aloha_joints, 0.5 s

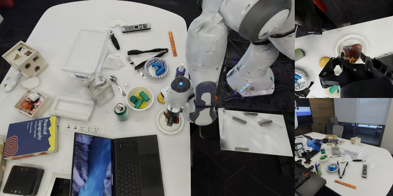R joints 27 42 6 -148 28 191 15, 322 169 45, -1 -1 -100, 21 98 -1, 68. Camera 416 544 994, 4 -45 -89, -100 -8 0
[0.470, 0.737, 0.107, -2.586, 0.482, 3.326, 0.269, 0.78]

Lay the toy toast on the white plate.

[0.428, 0.840, 0.142, -2.525, 0.467, 3.389, 0.265, 0.31]
